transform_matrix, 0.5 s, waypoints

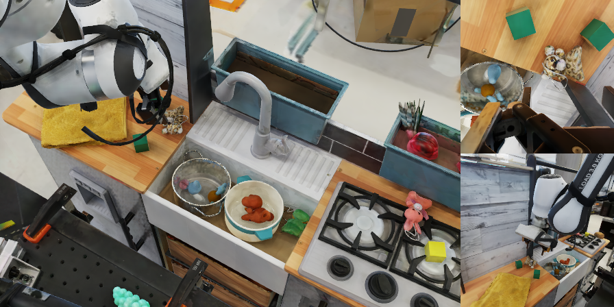R 635 165 102, 24 -9 -97, 85 50 16, 77. Camera 138 -318 949, 46 30 -83, 54 -84 0
matrix: -0.467 0.851 0.238 0.635 0.862 0.499 -0.093 0.165 -0.198 0.162 -0.967 0.102; gripper: 0.077

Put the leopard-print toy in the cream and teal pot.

matrix: -0.463 0.847 0.263 0.641 0.861 0.500 -0.094 0.171 -0.212 0.183 -0.960 0.097
